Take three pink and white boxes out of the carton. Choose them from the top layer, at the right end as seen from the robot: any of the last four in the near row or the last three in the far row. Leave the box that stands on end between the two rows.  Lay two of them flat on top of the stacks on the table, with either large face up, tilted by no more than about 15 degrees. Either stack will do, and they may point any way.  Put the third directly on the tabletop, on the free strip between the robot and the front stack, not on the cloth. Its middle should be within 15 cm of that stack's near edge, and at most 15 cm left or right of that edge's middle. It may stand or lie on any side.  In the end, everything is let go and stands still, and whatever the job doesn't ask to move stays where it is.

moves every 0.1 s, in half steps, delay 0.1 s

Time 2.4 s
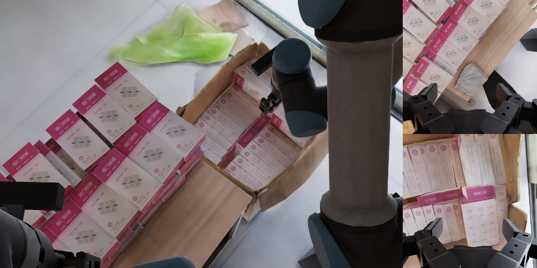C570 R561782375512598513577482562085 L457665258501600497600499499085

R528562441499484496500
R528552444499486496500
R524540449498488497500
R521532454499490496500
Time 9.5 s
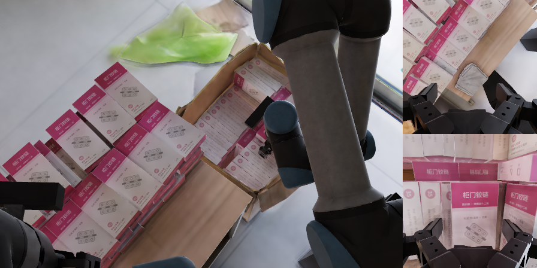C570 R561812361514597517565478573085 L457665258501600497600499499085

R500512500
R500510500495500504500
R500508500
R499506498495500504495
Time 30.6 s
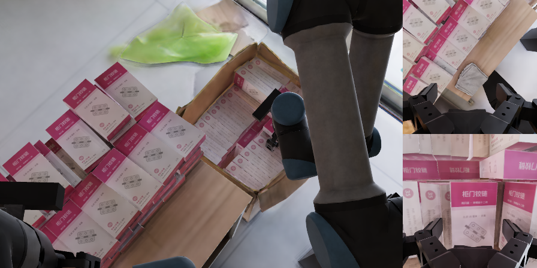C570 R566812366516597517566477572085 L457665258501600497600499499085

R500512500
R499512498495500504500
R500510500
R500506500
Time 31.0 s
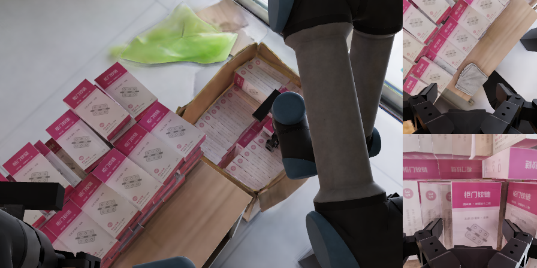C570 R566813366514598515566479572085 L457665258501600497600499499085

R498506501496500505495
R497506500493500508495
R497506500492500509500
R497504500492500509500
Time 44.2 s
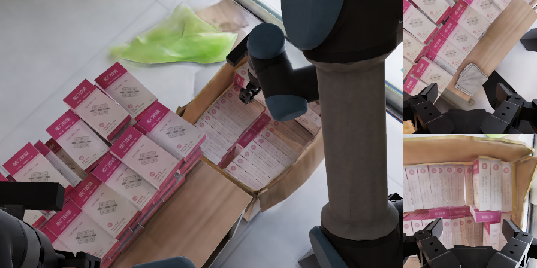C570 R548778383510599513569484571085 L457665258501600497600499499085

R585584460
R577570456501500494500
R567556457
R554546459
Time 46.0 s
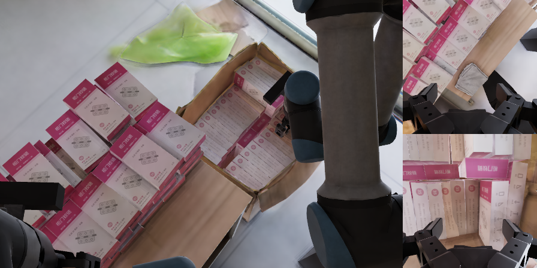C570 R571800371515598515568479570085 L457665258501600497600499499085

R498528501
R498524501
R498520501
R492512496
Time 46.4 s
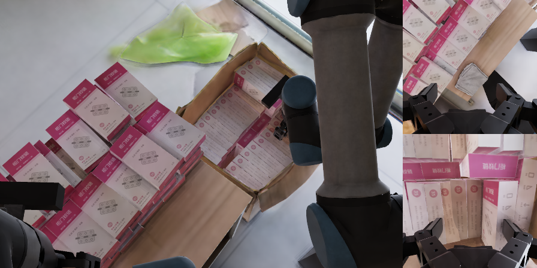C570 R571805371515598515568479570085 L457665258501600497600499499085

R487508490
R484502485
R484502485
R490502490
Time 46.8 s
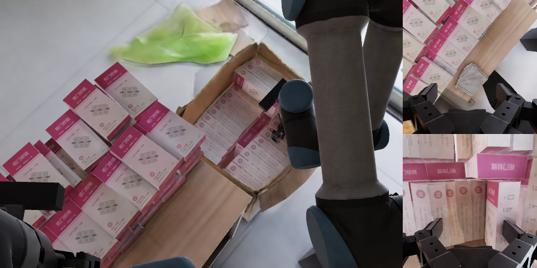C570 R569806369515598515568479570085 L457665258501600497600499499085

R490502490
R490500487
R489500488
R492498489
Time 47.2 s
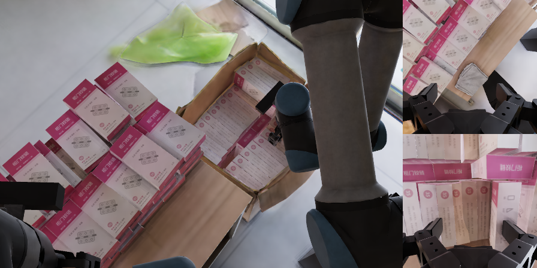C570 R567806367515598515568479570085 L457665258501600497600499499085

R493498490
R490498490
R494498495
R492492493
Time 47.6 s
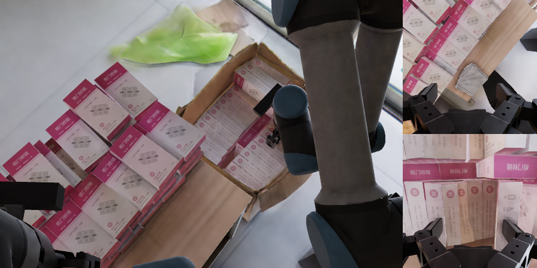C570 R566805366515598515568479570085 L457665258501600497600499499085

R490488490
R490478493
R495472496
R498478501
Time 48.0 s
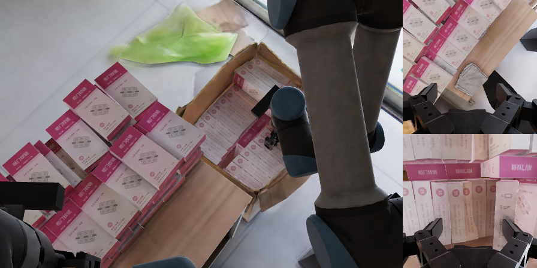C570 R564802364515598515568479570085 L457665258501600497600499499085

R498490501
R500498503
R500498503
hold
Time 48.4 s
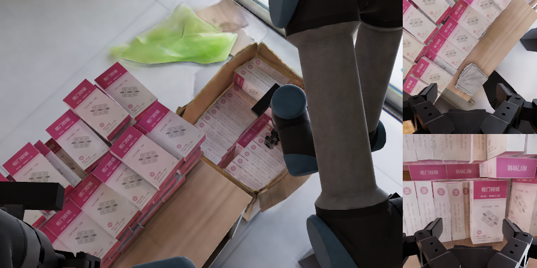C570 R564801364515598515568479570085 L457665258501600497600499499085

hold
R507504510
R515510516501496502500
R520516520
R515514514
R514518515
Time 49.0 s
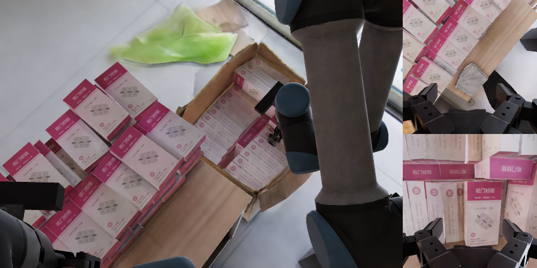C570 R567803367514598516567479572085 L457665258501600497600499499085

R514520515502498499500
R512520513
R512518509
R512518509
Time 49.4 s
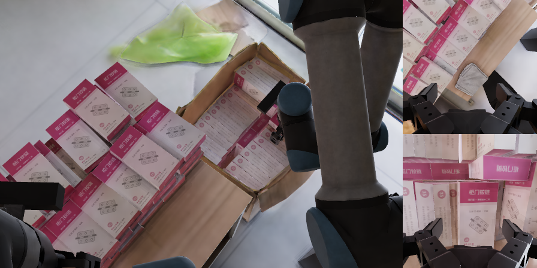C570 R569806369515598517566478572085 L457665258501600497600499499085

R512520509
R509518508
R508518507
R506518505
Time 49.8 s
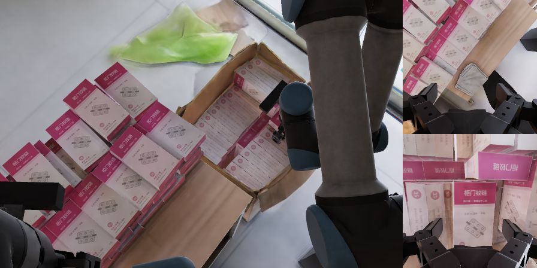C570 R570808371515598516566478572085 L457665258501600497600499499085

R504514502
R503512500
R503512500
R503516500
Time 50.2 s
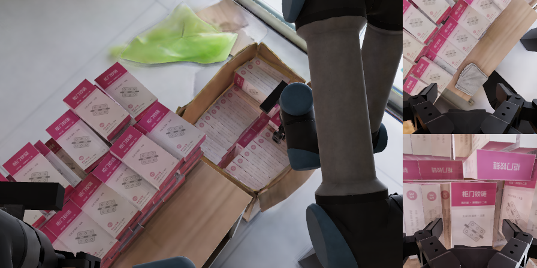C570 R571811371515598516566478572085 L457665258501600497600499499085

R503514500
R502512499
R499510498498502501500
R499510498497502502500
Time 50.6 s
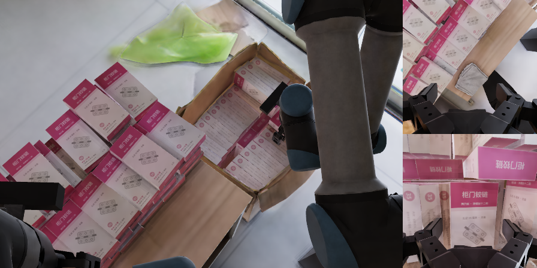C570 R571812371515598516566478572085 L457665258501600497600499499085

R499510498495500504500
R500508497
R499506498496500505495
R498506497495500506495
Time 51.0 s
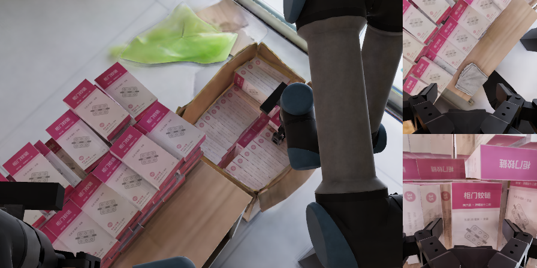C570 R570814371513598514566481572084 L457665258501600497600499499085

R496504495492500509500
R496504495490500507500
R499502498490502507500
R498502497490500507494
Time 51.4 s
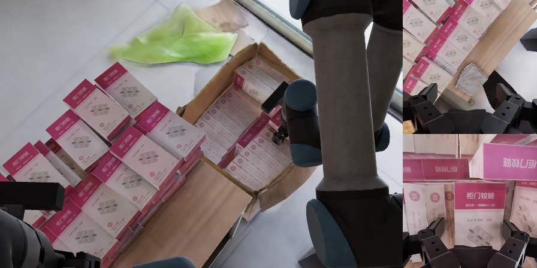C570 R570815370508599508567488573080 L457665258501600497600499499085

R498502497492500509494
R498502497492500509495
R498500497492502509500
R496500498492500509500
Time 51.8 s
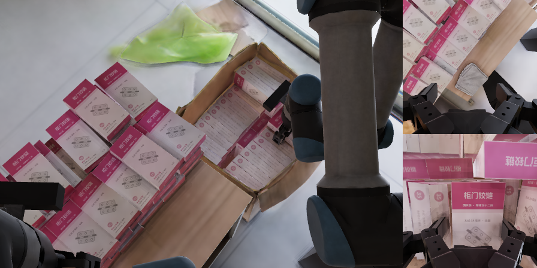C570 R569815369503600503568495574074 L457665258501600497600499499085

R497500500495500506460
R501500502498500504460
R501500502500500500460
R500500500500500500460
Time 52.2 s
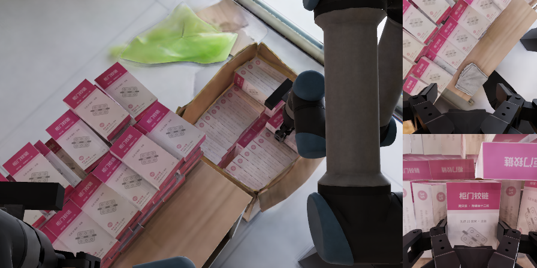C570 R569815369500600501568499574056 L457665258501600497600499499085

R499502498498500501460
R500500500498500501460
R502500499500500500460
hold
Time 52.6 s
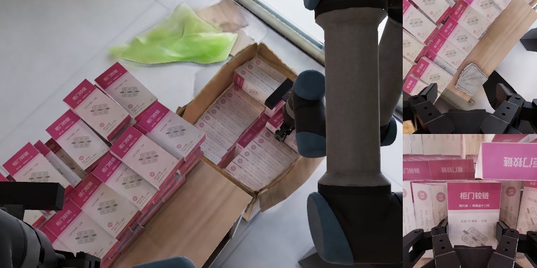C570 R569815369500600500568500574056 L457665258501600497600499499085

hold
hold
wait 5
R499478498
R499452498
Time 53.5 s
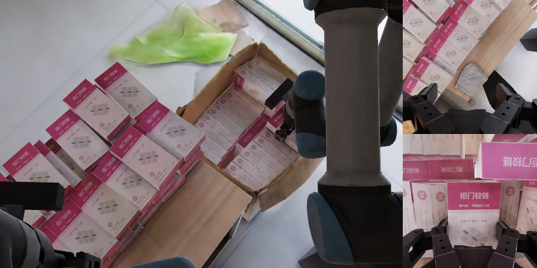C570 R569814369500600500568500574056 L457665258501600497600499499085

R500418500
R500400503
R501382504
R499372506
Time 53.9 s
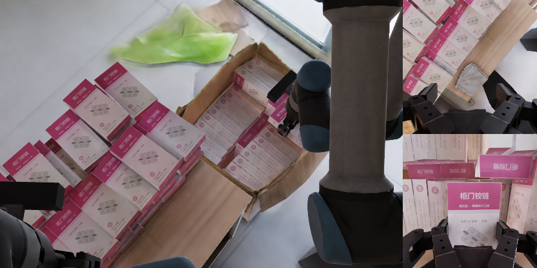C570 R569797368500600500568500574056 L457665258501600497600499499085

R495368496
R490370487
R480378467500498500490
R471384452500496500490
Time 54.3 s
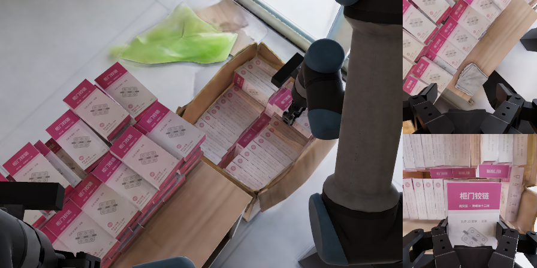C570 R568777366500600500568500574056 L457665258501600497600499499085

R461398432
R454408422503496500490
R450418415503494500490
R449420413501494502490
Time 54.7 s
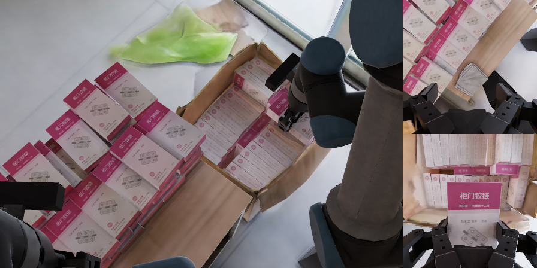C570 R560757352500600500565500576056 L457665258501600497600499499085

R450422410
R448420411500496500490
R448420411
R450420410502494499490
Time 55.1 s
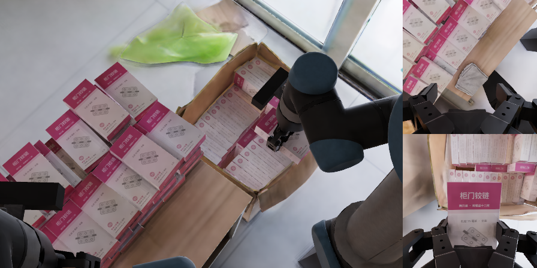C570 R550743335500600499563501577056 L457665258501600497600499499085

R450422410
R448420411501494502490
R446420413
R446418413501496502490
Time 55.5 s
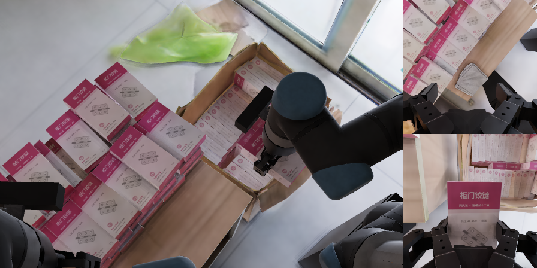C570 R541729318500600499561501579056 L457665258501600497600499499085

R451424419
R455430424501496502490
R472456456
R487480482
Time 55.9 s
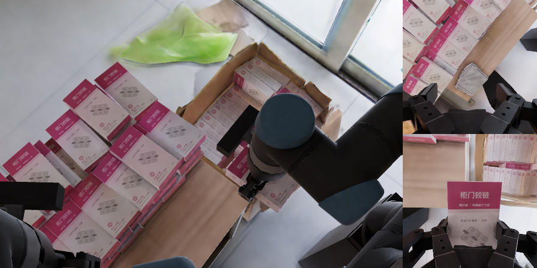C570 R534717304500600499560501580056 L457665258501600497600499499085

R497496502
R497496502
R497496502
R497496502
R497496502
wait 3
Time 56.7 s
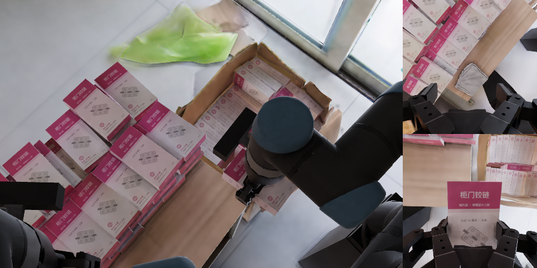C570 R533716304500600499560501580056 L457665258501600497600499499085

hold
R490500497
R463504491
R425514477
R390526458500502500490
R368544435
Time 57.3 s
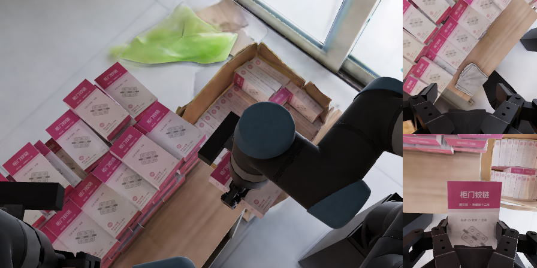C570 R524718302500600500560501580056 L457665258501600497600499499085

R360560408
R366576389500502497490
R388580382
R416574393
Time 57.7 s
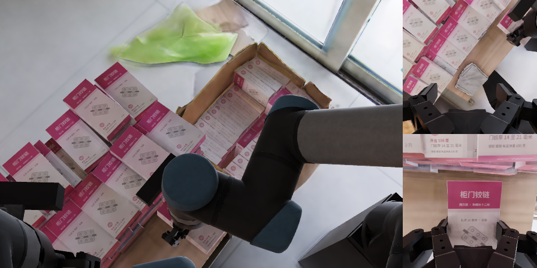C570 R497731282500600500561500579056 L457665258501600497600499499085

R452552426
R479526466
R497508492
hold
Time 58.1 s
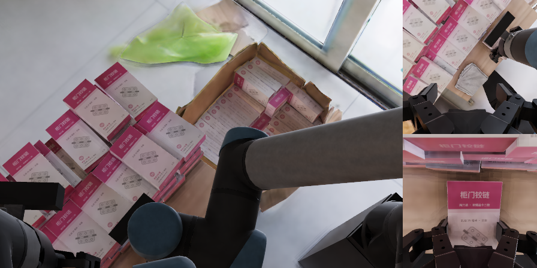C570 R491737273500600500561500579056 L457665258501600497600499499085

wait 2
R502504499
R502506499
R502506499
R503506500
R503506500
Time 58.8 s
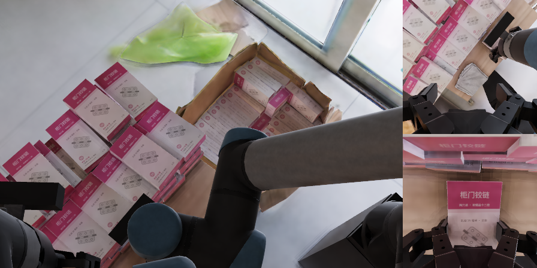C570 R491737273500600500561500579056 L457665258501600497600499499085

R503506500
R503506500
R503506500
R503506500
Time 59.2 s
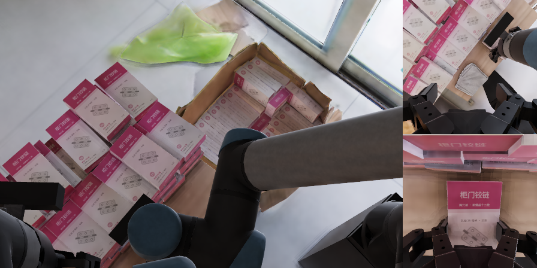C570 R490738273500600500561500579056 L457665258501600497600499499085

R503506500
R503506500
R500500500
hold
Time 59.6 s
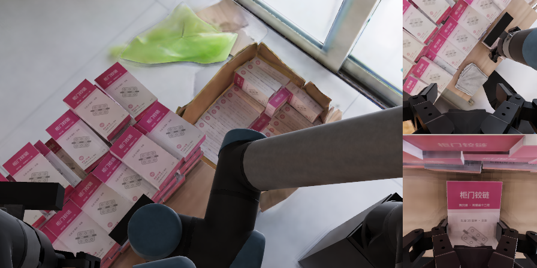C570 R490738273500600500561500579056 L457665258501600497600499499085

hold
hold
hold
R500502500500500500529
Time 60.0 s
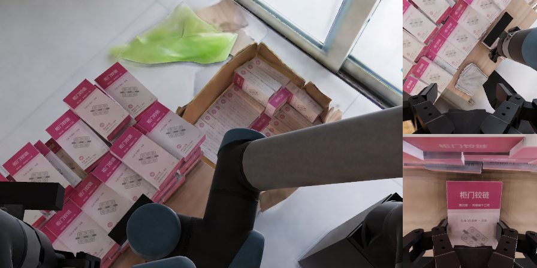C570 R490738273500600500561500579056 L457665258501600497600499499085

R500500500500500500529
R500500500500500500529
R502498499500500500521
R500482500500500500509
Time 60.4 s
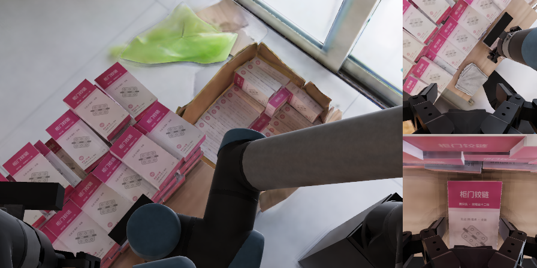C570 R490738273501600500561500579085 L457665258501600497600499499085

R500466500
R500438500
R498422501
R504400509
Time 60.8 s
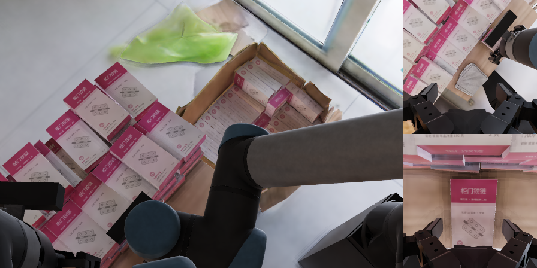C570 R491731273501600500561500579085 L457665258501600497600499499085

R512392516
R530392533
R541400544
R546412551
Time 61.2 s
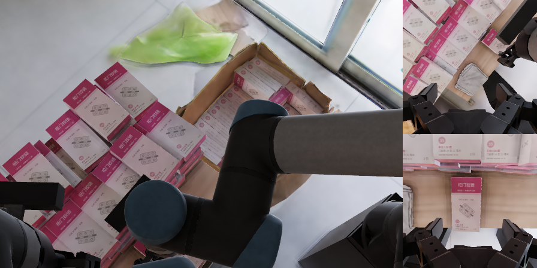C570 R496711277501600500561500579085 L457665258501600497600499499085

R546420548
R527452529
R511478514
R497498502
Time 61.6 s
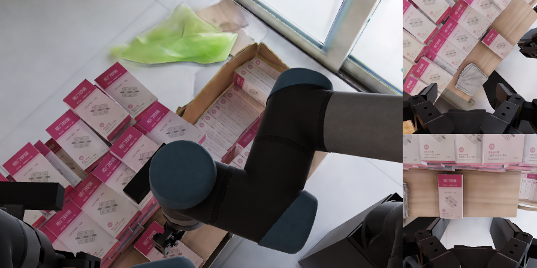C570 R502701283501600500561500579085 L457665258501600497600499499085

R497498502
R497498502
R497496502
hold
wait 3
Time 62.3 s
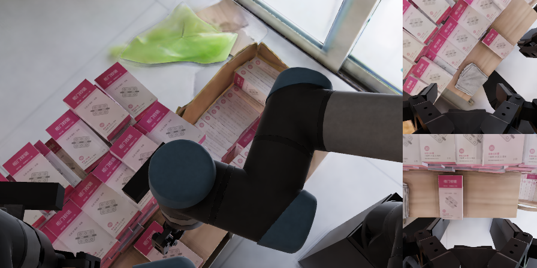C570 R501701283501600500561500579085 L457665258501600497600499499085

hold
hold
hold
hold
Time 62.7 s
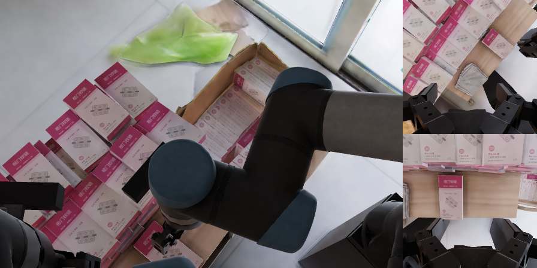C570 R501701283501600500561500579085 L457665258501600497600499499085

hold
hold
hold
hold
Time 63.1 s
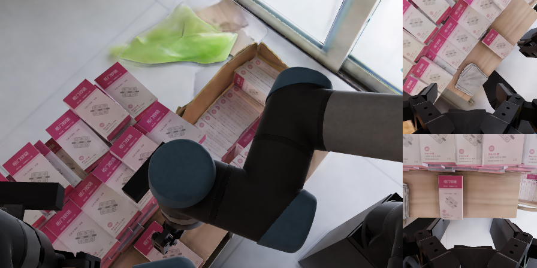C570 R501701283501600500561500579085 L457665258501600497600499499085

hold
hold
hold
hold
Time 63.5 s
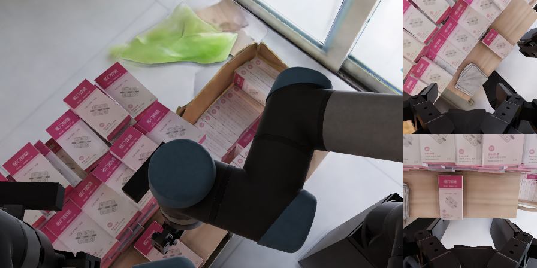C570 R501701283501600500561500579085 L457665258501600497600499499085

done
